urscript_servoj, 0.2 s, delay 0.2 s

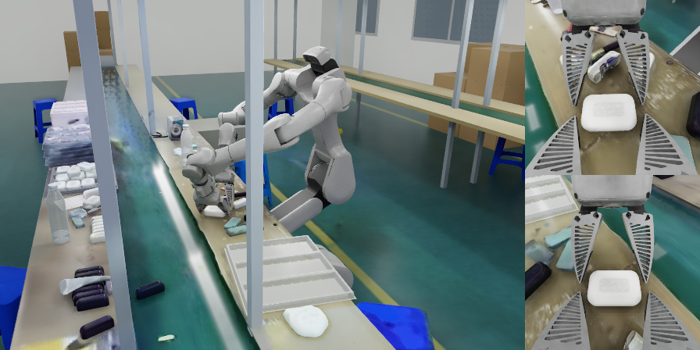R joints -47 -56 -43 -133 64 -64 -9, 285 -22 22, 34 49 -81, 82 -57 0, 106. L joints -5 31 102 -62 -30 -15 -71, 307 16 21, -34 -48 -81, -82 57 0, 106. Base. Camera 796 1682 812, -36 -87 -34, -92 39 0
servoj([-0.8178, -0.9722, -0.7541, -2.3131, 1.1189, -1.1126, -0.1542]) # right
rq_move(29) # right
servoj([-0.0795, 0.5486, 1.7827, -1.0902, -0.5299, -0.2659, -1.2457]) # left
rq_move(30) # left
set_base([0.000, 0.000, 0.0000])

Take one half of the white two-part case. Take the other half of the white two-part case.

servoj([-0.8178, -0.9724, -0.7541, -2.3131, 1.1194, -1.1123, -0.1555]) # right
servoj([-0.0835, 0.5470, 1.7830, -1.0892, -0.5317, -0.2678, -1.2436]) # left
set_base([0.000, 0.000, -0.0003])
